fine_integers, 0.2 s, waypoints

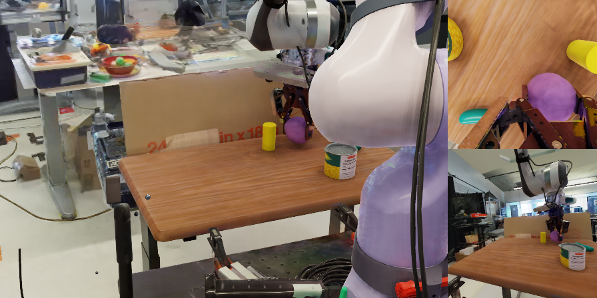R 649 -142 34, -1 1 -100, 81 59 0, 54. Camera -579 413 581, 88 -27 -40, -29 -96 0
64900,-14170,3422,-14226,-27902,-15,5435

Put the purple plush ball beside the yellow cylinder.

65246,-14097,2567,-14472,-27867,43,1474
